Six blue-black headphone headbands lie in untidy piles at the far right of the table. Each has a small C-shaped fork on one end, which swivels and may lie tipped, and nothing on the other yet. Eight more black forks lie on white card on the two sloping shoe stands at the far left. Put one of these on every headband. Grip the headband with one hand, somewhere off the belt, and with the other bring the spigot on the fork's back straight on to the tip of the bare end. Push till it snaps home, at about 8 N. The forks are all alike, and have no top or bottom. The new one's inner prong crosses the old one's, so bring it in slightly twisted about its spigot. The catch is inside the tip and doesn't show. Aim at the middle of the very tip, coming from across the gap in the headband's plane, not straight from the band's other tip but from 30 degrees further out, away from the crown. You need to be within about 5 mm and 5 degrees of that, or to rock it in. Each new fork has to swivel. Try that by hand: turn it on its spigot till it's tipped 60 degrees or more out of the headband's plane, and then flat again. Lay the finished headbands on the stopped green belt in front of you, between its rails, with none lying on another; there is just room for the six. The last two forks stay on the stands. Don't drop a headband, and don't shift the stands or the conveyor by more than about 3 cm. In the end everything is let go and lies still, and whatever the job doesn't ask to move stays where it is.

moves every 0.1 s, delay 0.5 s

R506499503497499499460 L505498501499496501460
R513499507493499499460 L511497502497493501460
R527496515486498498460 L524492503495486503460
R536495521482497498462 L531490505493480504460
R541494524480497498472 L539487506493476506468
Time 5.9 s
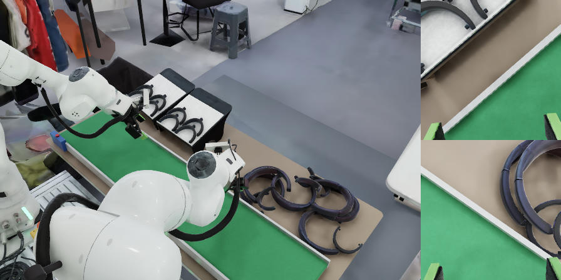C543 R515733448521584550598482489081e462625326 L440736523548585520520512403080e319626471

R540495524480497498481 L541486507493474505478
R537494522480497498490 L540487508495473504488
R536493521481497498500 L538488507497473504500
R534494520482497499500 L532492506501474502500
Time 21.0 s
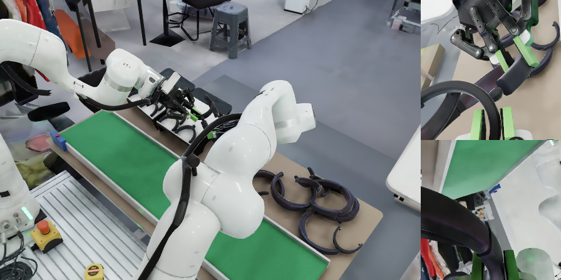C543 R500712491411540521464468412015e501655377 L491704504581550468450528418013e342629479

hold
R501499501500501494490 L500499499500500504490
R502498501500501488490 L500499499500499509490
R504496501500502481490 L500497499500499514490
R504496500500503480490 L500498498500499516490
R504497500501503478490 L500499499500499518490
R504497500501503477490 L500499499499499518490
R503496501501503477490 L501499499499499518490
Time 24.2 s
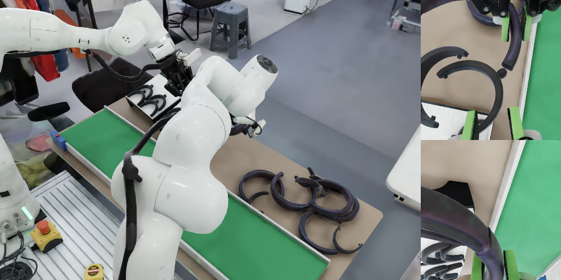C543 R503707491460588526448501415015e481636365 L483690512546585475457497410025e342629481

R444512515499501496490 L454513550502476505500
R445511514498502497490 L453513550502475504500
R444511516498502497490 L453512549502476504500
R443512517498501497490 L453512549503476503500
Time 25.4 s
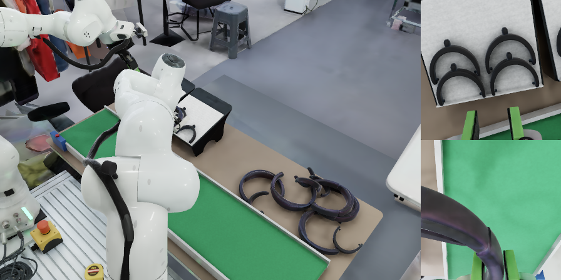C543 R442718505467592522445500416015e466640373 L425700575530593521560499420025e325626474

R453519516 L496502504
R454519515499501498490 L499502500
R454519515499501497490 L498502501
R455518514499501497490 L497502501
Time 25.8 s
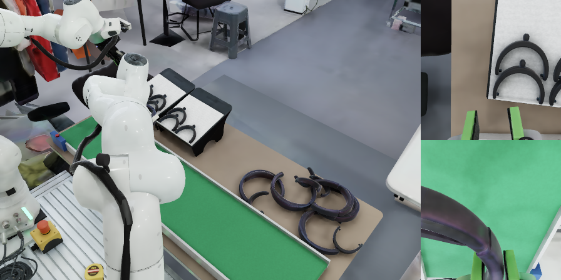C543 R417723512470593520444500417015e458647382 L410704591526591533580499440025e324626475

R457519514 L497502501
R469520511 L498502501
R479522509500501498490
R491525506
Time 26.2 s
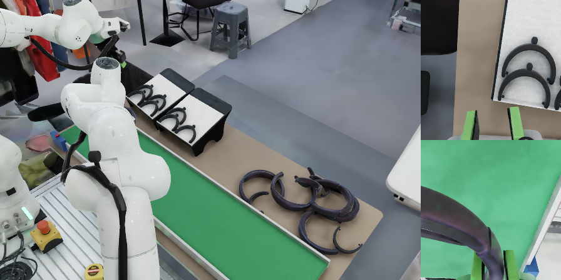C543 R396732517473594518444500417015e449659390 L409704592525591534581499442025e325626475

R496528503
R500524502
R500519501
R499511501
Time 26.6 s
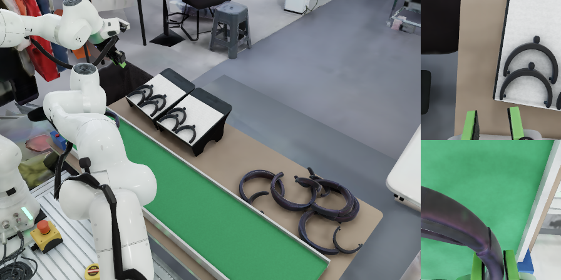C543 R380741521474595518443500418015e440675397 L409704593525591534581500442025e324626475

R499507501
R499502501
hold
hold
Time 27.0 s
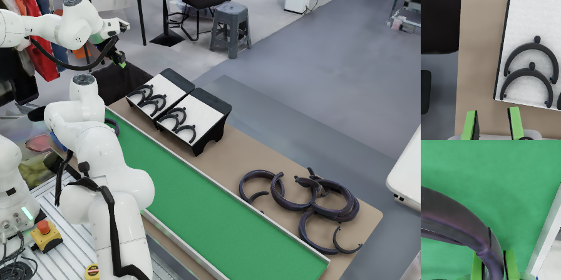C543 R378751522476595517443501418015e438681399 L409705593525591534581500442025e325626475

hold
R499500501500500500516
R500500500500500500516
R500500500500500500516
